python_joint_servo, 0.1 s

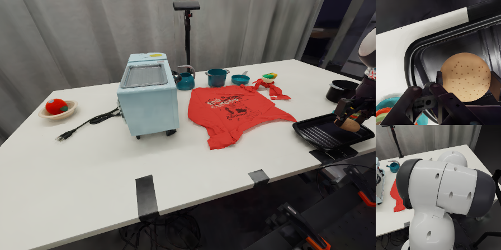R joints -42 11 -1 -149 2 160 -19, 318 -302 52, -1 0 -100, 43 90 0, 62. Camera 159 382 404, 72 -30 -62, -41 -91 -3
arm.servo_j([-0.740, 0.187, -0.012, -2.596, 0.032, 2.787, -0.335])
arm.gripper.move(0.062)

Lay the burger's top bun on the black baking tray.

arm.servo_j([-0.744, 0.260, -0.008, -2.574, 0.040, 2.841, -0.342])
arm.gripper.move(0.052)
